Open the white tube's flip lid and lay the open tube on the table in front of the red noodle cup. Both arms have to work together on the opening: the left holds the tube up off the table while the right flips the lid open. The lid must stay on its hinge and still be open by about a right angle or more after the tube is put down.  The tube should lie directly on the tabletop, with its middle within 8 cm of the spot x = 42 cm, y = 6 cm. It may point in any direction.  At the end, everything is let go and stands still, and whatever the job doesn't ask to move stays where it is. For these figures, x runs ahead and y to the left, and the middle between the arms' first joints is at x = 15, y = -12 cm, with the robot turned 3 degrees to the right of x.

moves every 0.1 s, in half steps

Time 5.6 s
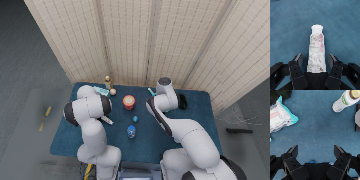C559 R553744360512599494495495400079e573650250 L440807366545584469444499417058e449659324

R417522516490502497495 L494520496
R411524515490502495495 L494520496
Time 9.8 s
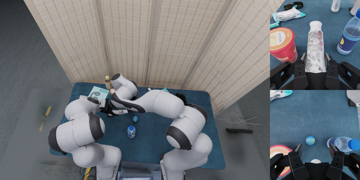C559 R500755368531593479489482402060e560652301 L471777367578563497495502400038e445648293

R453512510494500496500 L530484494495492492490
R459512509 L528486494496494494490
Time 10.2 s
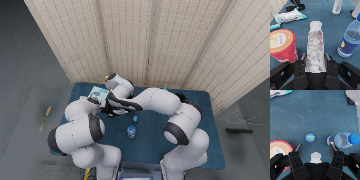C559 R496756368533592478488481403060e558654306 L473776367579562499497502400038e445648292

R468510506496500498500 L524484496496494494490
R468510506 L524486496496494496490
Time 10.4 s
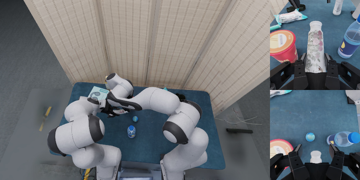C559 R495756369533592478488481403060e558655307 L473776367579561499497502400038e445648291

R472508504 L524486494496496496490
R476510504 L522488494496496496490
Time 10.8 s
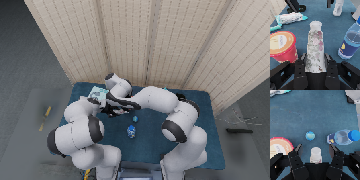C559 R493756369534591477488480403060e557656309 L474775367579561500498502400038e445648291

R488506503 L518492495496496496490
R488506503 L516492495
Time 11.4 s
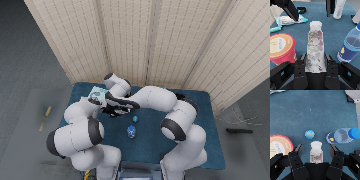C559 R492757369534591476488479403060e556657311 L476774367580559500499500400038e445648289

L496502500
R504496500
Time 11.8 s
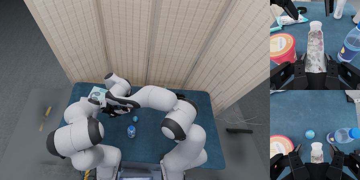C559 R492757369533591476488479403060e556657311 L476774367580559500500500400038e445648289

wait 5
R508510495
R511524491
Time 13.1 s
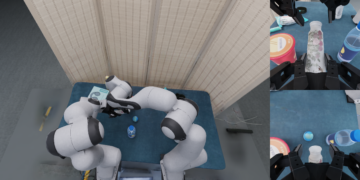C559 R494762367534591475488477403060e557657311 L476774367580559500500500400038e445648289

R506524498504498506500
R508526495504498506500
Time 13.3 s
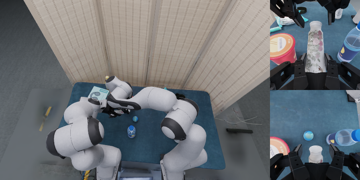C559 R494764367534591475488478403060e557657312 L476774367580559500500500400038e445648289

R510524495
R510516497502500504495
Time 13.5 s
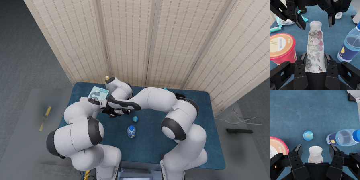C559 R494765366533591475488478403060e557657312 L476774367580559500500500400038e445648289

R508510499502500504495
R506506502
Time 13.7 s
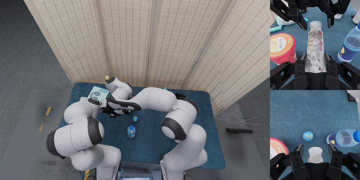C559 R495766366534591475488477403055e557657312 L476774367580559500500500400038e445648289

R504504502
R504504502
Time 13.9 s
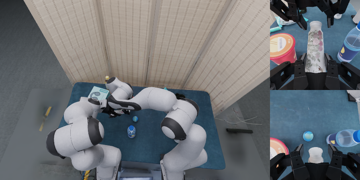C559 R495766366533591475488478403055e557657312 L476774367580559500500500400038e445648289

R504504500
R504504500
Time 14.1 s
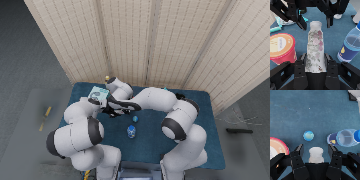C559 R495766367533591476488478403055e557657311 L476774367580559500500500400038e445648289

R504504498
hold
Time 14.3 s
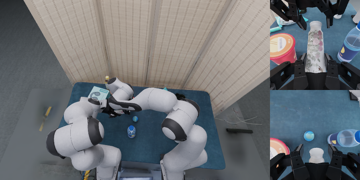C559 R495766367533592477488479403055e557657310 L476774367580559500500500400038e445648289

hold
R498500498498498502460
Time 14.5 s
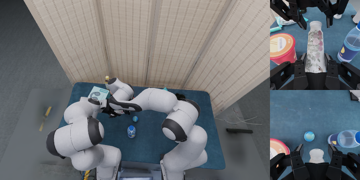C559 R496766367533592477489480403054e557656310 L476774367580559500500500400038e445648289

R496500498498500502460
R496500498498500502460
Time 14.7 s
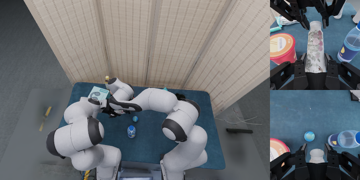C559 R496766367532592477489479403034e557656310 L476774367580560500500500400038e445648289

R496500496498500500461
R498500498500500500472
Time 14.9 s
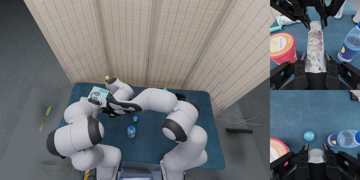C559 R495766366532592477489479403029e557656310 L476774367580560500500500400038e445648289

R498500498500500500472
R498500498500500500472
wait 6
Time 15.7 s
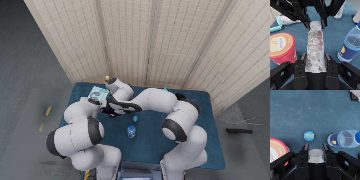C559 R495766366532592477489479403029e557656310 L476774367580560500500500400038e445648289

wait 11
R498498500501502510490
R498500500502504520490
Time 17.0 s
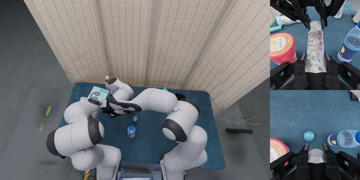C559 R495767366531592476489479403029e558656309 L476774367580560500500500400038e445648289

R500502500503508536490
R502502500505510546490
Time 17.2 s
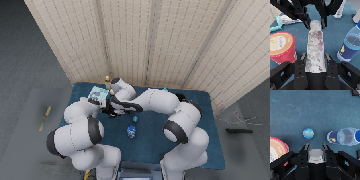C559 R495767366522594476489478403029e559654306 L475775366580560500500500400038e445648289

R504502500508512554490 L504496502
R504500500510512553490 L506496502
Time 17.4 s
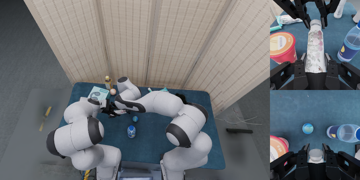C559 R495767366508597476489477403029e562652301 L475774367580560500500500400038e445648289

R504500500510512553490 L506496502
R504502498510512553490 L506498500
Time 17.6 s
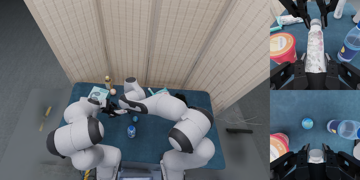C559 R495767366493597477489477403029e564650296 L475774367581559500500500400038e445648289

R504504498510510553490 L504500500
R502506498510510551490
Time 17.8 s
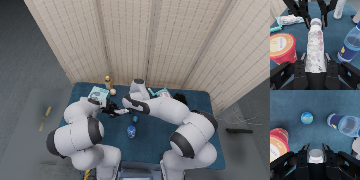C559 R495768366478595480489477403029e565649291 L476774367581559500500500400038e445648289

R502506498510510549490
R500506500510510549490
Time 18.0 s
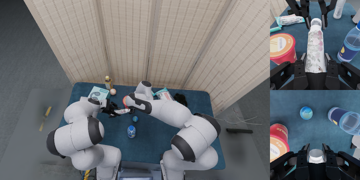C559 R496768366464592482488477403028e566648288 L476774367581559499499500400038e445648290

R498506500510508549490
R498504500510508549490
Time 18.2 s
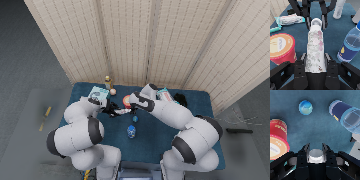C559 R496769366451586485488477403028e566647286 L476774367580559499499500400038e445648290

R496504502510508549490
R496504502510508549490
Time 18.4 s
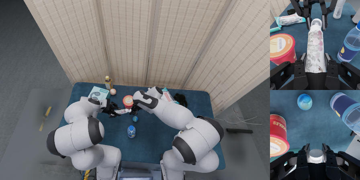C559 R496769366439579489488478403028e567647285 L476774367580559499499500400038e445648290

R496504502508508550490
R496504500508508552490
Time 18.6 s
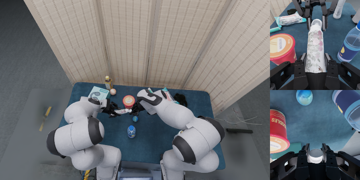C559 R496769365429571494487479403029e567647286 L476774367580559499499500400038e445648290

R496504500506506554490
R494506502506506556490 L496502500
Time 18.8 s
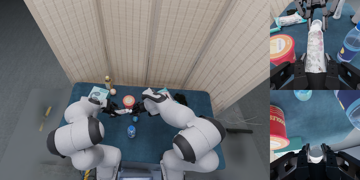C559 R496769365421561498487479403029e568647287 L477774366581559499498500400038e445648290

R492508505506504556490 L494502502
R490508505506504558490 L492504503
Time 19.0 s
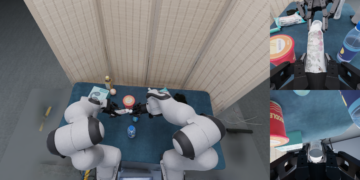C559 R495769365413550501487479403029e569648290 L477774366581559499498500400038e445648290

R490508505506504558490 L492504503
R490508503507504560490 L492504503
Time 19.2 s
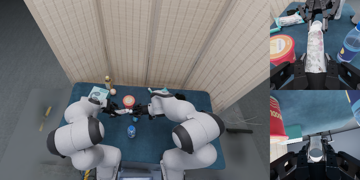C559 R495770365408538504487479403029e570649296 L477774366581559499498500400038e445648290

R490508503505506560490 L492504503
R490508503507506562490 L492504503
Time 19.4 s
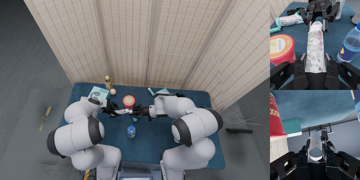C559 R495770365403525507488479403029e571651302 L477774366581559499499500400038e445648290

R492508503507508562490 L492502503
R492506503507508562490 L494502502
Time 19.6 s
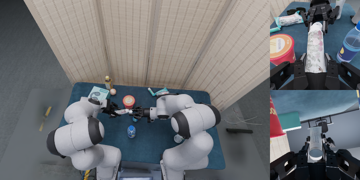C559 R494770365401512509488479403029e572654310 L477774366581559499499500400038e445648290

R492506505506508558490 L494500504
R492504507506506556490 L494500506
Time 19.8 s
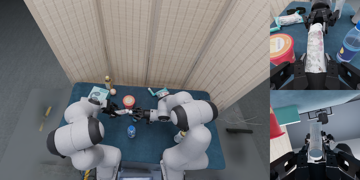C559 R494771365401500512488479403029e574659318 L477774366581559499499500400038e445648290

R494502506505504544490 L494498506
R496500504503502536490 L496498506
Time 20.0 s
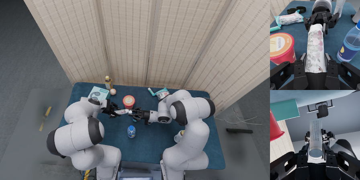C559 R493771365401490514489479403028e575663325 L476775366580560500500500400038e445648290

R500498504502500524514 L498496504
R502496502501500518512 L500494502
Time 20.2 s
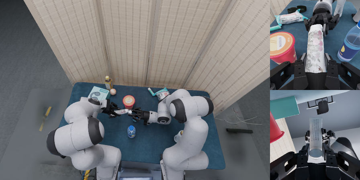C559 R492772366402486514489479403031e575665328 L475775367580560500500500400038e445648290

R504494500501498512512 L502494502
R506494500501498510506 L504492500
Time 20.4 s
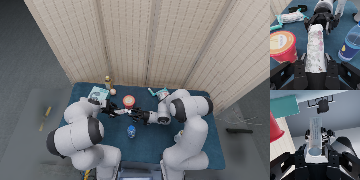C559 R492772366402485515488480403041e576666329 L475775367580561501501500400038e445648290

R506496500499498510500 L510492497
R504496498499496510500 L512492497
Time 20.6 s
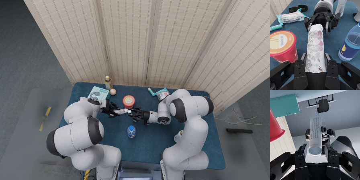C559 R493771366402484515488480403040e576666329 L474775367580561501501500400038e445648289

R502498496499496508500 L512492497
R502504494498496506500 L512494497
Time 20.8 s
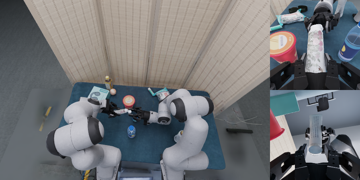C559 R493770366403483515489479403040e577667329 L475775367580560501501500400038e445648289

R498504496 L510494497
R496504498 L506496498
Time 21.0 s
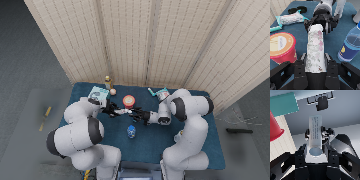C559 R494771366403482515489478403040e577668331 L476774367580560500500500400038e445648290

R496500500
R504498498502498500515
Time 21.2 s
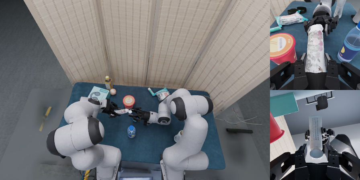C559 R493771366403481514490478403041e577668331 L476774367580559500500500400038e445648290

R512496497502498500515
R534498493502500498514
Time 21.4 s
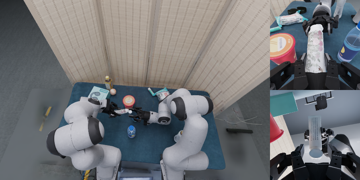C559 R494771365403481513491479403054e578668331 L476774367580559500500500400038e445648290

R548500494
R550500494
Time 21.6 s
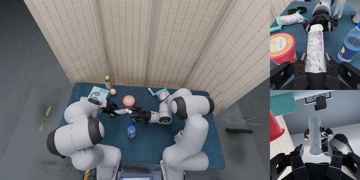C559 R496771365403481512492479403055e579669331 L476774367580559500500500400038e445648290

R550500492
R543498489
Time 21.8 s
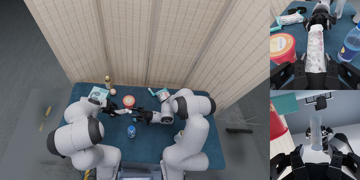C559 R500772366403481513491479403055e581669331 L476774367580559500500500400038e445648290

R537498485
R533498485
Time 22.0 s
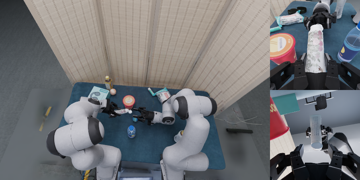C559 R502772365403481513491479403055e582669331 L476774367580559500500500400038e445648289

R529496486
R527496488
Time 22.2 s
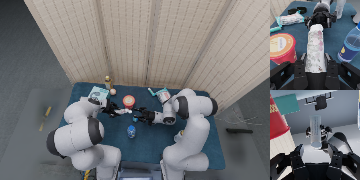C559 R504772365403481513491479403055e583669331 L476774367580559500500500400038e445648289

R527496488
R527496488
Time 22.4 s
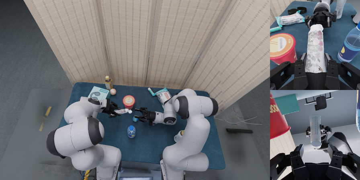C559 R505772365403481513491479403055e583669331 L476774367580559500500500400038e445648289

R521494490
R517494491
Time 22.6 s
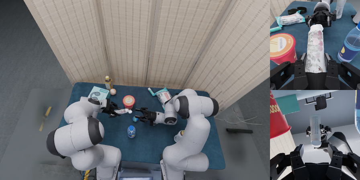C559 R506772365403481513491479403055e584669331 L476774367580559500500500400038e445648289

R511494491
R507494489
